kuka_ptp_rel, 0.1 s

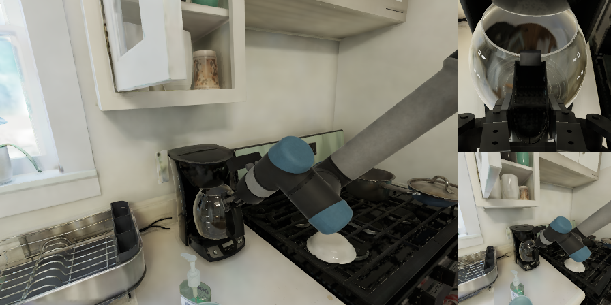R joints -148 -67 112 -180 -110 19, 548 399 186, 74 5 -67, 7 -100 0, 27. Camera 43 691 485, 84 -48 -24, -50 -86 -4

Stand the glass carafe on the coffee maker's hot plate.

PTP_REL {A1 -0.17, A2 0.30, A3 -0.45, A4 0.11, A5 0.13, A6 -0.14}
GRIP(0.2)
